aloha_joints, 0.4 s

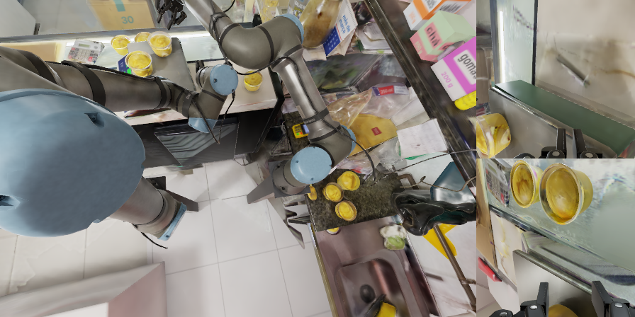R joints -62 -158 -22 -90 138 13, 757 163 151, -32 66 -68, 10 -69 -72, 43. L joints -125 -99 -131 -12 127 52, 432 30 148, 66 24 -71, -71 -10 -69, 9. Camera -113 -3 746, 29 -12 -95, -15 -99 7
[-2.187, -1.726, -2.279, -0.206, 2.215, 0.912, 0.11, -1.085, -2.756, -0.376, -1.579, 2.415, 0.233, 0.50]

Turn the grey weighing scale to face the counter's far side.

[-2.146, -1.789, -2.267, -0.129, 2.194, 0.955, 0.11, -1.085, -2.786, -0.345, -1.622, 2.423, 0.197, 0.11]
